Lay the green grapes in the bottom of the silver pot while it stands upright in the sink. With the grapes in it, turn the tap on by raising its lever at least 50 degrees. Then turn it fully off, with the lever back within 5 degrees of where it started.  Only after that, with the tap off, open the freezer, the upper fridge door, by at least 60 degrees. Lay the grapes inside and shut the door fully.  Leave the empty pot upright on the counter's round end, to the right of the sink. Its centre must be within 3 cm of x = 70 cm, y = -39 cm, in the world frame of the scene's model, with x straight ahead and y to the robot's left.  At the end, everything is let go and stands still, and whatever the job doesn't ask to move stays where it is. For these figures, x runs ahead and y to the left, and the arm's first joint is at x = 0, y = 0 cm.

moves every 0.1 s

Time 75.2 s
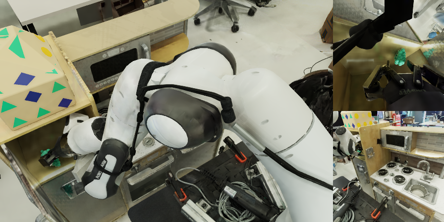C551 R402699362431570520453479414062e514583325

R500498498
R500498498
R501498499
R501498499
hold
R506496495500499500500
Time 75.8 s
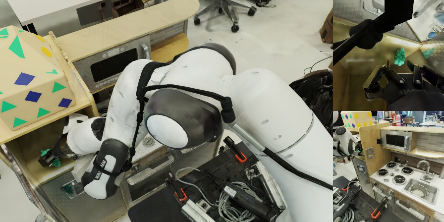C551 R402698361431570520454479414062e514583325

R510494491
R522493480499498498500
R532492472499497497500
R537491468499496496500
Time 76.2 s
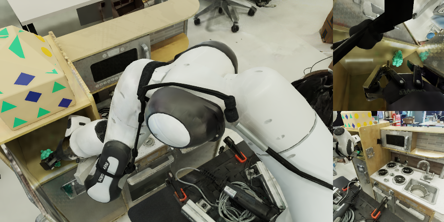C551 R405698357431570519455479413062e515581324

R532491474499496496500
R530491476499497496500
R528491479499497497500
R526492480499497497500
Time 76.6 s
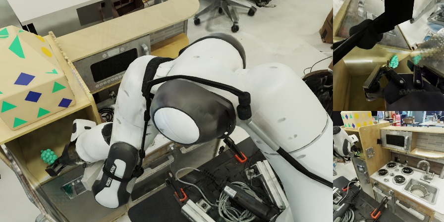C551 R411697352432571517456479413062e517576323

R524493481499497497500
R521493484499497498500
R519493486499497498500
R518494487500497498500
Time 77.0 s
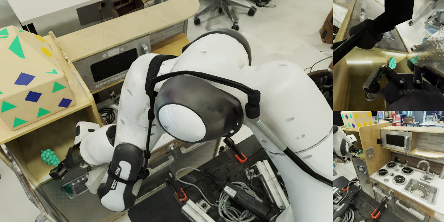C551 R415696348433572515458479412062e519573322

R515494489
R514494489
R514494489e509489501
R513495489e509489501
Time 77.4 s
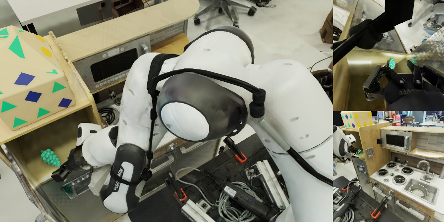C551 R417696346433573514459479411062e520572321

R512495492
R511495496
R510495498
R509495499
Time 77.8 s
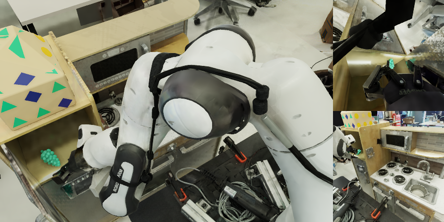C551 R418696345433573514459480411062e520571322

R508495499
R507496498
R505497499
R503498499
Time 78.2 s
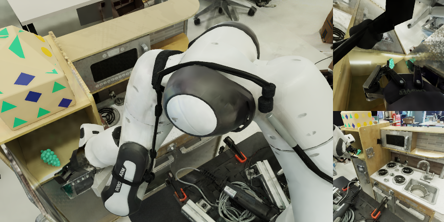C551 R419695345433573514459480411062e521570322

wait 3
R499502500
R499502500
R499502500
R499502500
R499502500
R499502500
R499502500
R499502500
R499502500
R499502500
R499502500
hold
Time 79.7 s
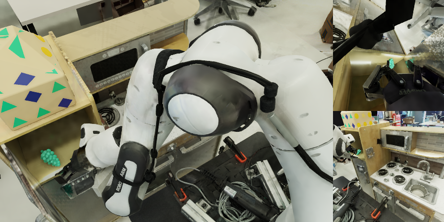C551 R420695345433573514459480411062e522569322

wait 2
R498500501
R498500501
R505495501500497497500
R511490500501495494500
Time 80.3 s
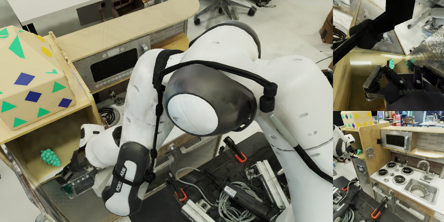C551 R420695345434574513459480411062e523568322

R524479499503490488500
R535467498505486484500
R544453495506485480495
R551444491507484478495
